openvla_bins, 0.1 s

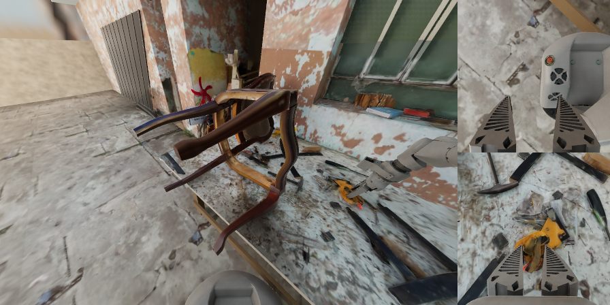R 653 210 739, -12 64 76, 78 -41 47, 56. L -302 760 478, 0 75 66, 100 -1 0, 119. Base. Camera 653, 0 -81 -58

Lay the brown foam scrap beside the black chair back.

127 129 128 127 127 128 121 128 128 128 128 128 128 252 128 128 128
